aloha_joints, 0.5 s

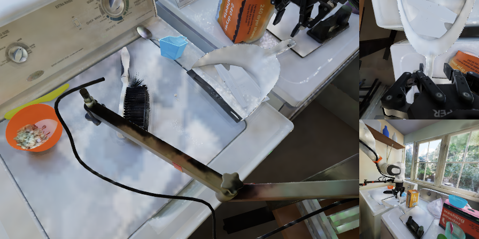R joints 20 -7 3 -141 0 134 89, 189 -426 143, 1 1 -100, 40 -92 0, 46. Camera 566 -62 533, -13 -44 -89, -96 28 0
[0.358, -0.130, 0.057, -2.460, 0.009, 2.338, 1.557, 0.55]

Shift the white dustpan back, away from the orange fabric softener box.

[0.332, -0.133, 0.058, -2.469, 0.002, 2.344, 1.616, 0.55]
